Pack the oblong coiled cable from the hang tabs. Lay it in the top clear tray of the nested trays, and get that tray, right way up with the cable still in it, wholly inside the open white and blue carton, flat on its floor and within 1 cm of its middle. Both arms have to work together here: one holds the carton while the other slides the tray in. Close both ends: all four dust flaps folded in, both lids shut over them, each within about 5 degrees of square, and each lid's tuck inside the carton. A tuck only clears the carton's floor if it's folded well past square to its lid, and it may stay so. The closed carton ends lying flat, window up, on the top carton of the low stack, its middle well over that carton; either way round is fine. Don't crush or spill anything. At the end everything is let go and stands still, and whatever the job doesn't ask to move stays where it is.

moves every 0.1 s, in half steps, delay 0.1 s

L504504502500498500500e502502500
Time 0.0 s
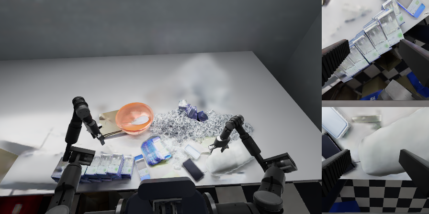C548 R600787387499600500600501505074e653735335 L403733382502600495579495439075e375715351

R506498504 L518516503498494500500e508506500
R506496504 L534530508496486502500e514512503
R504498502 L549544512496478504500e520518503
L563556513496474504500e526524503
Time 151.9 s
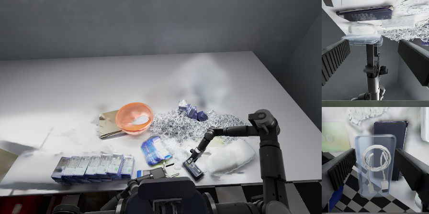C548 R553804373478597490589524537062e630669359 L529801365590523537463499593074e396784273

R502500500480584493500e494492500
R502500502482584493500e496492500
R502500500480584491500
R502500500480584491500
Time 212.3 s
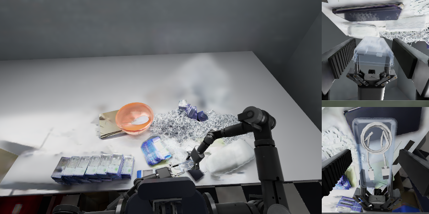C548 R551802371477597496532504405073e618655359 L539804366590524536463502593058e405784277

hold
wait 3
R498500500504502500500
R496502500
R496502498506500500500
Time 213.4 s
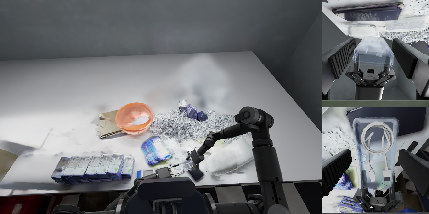C548 R550803371476597502531510405073e613652359 L539804366590524536463502593058e405784277

R496504500508500502500
R498504498506500500500
R498504498506502500500
R498504500506502502500
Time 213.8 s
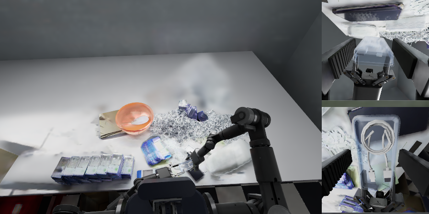C548 R549804371475597507529515406073e607649358 L539804366590524536463502593058e405784277

R498502498506500500500
hold
hold
hold
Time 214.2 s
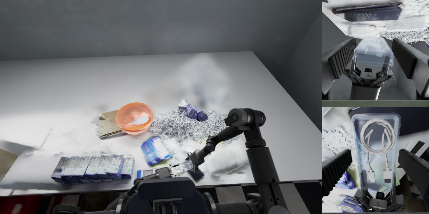C548 R549804371475596510530517406073e602647358 L539804366590524536463502593058e405784277

hold
R500500500500500502471
R500500500500500500471
R500500502500502500478
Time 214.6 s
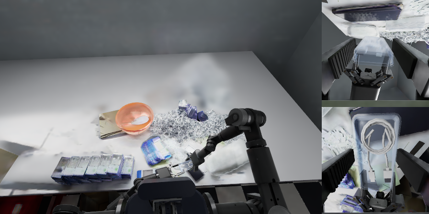C548 R549804370475596509529517406061e602647358 L539804366590524536463501593058e405784277

R500500500500500500483
R500500500500500500483
R500500500500500500483
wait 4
R500500500500500500514
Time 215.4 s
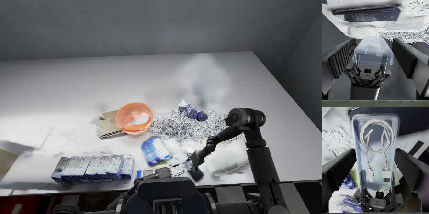C548 R549804370475596509529517406061e602647358 L539805366590524536463501593058e405784277

R500500500500500500507
R500500500500500500506
hold
hold
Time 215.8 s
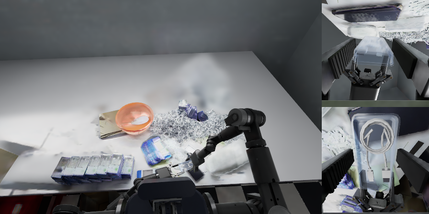C548 R549804370475596509529517406068e604649358 L539804366590524536463501593058e405784277

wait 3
R498500498492498498500
R496500496484496495500
R492500502486500499500
R494500504
hold
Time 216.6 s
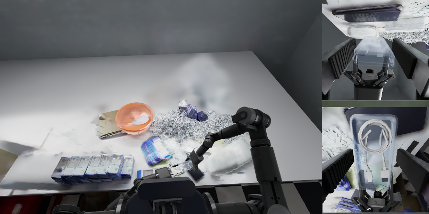C548 R549804370477597501532509406068e611653359 L539805366590524536463502593058e405784277

hold
hold
R500500500500500500492
R500500500500500500492
R500500500500500500483
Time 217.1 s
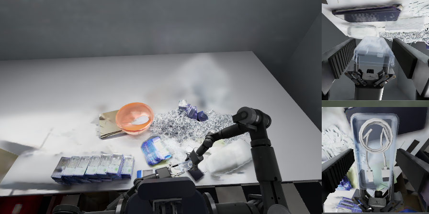C548 R549804370477597501532509406062e612653360 L539805366590524536463502593058e405784277

R500500500500500500487
R500500500500500500492
R500500500500500500492
R500500500500500500492
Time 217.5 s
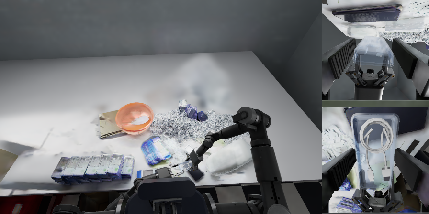C548 R549804370477597501532509406061e611653360 L539805366590524536463502593058e405784277

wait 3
R500498500502500496490
R502494500502500492490
R502492500502498490490
R502492502504498490490
